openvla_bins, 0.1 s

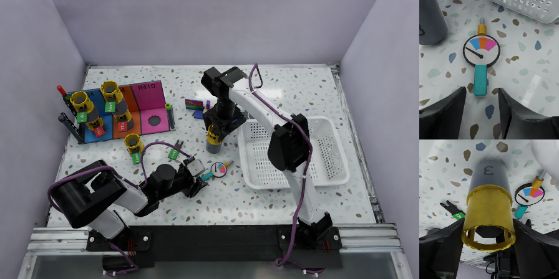R 21 -24 993, -2 49 87, 65 67 -36, 56. L -28 135 993, 78 -25 57, 54 73 -41, 44. Camera 967, 0 -49 -87

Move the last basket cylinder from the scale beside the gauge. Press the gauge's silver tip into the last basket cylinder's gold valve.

128 128 128 128 128 128 126 123 121 126 127 123 118 134
